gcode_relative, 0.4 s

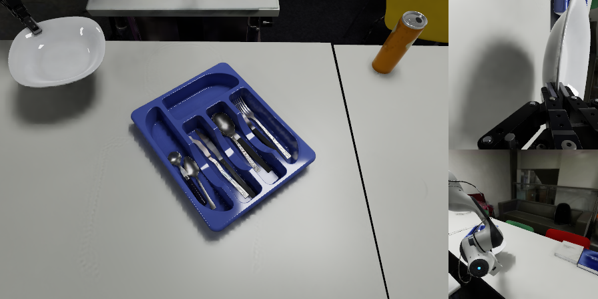R 366 -338 123, 60 61 -52, 40 34 85, 7. Camera 937 108 610, -45 1 -89, 1 100 1

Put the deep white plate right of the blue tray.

G91 G1 X-1.5 Y-42.3 Z-15.2 A0.0 B0.0 C0.0 S0.1
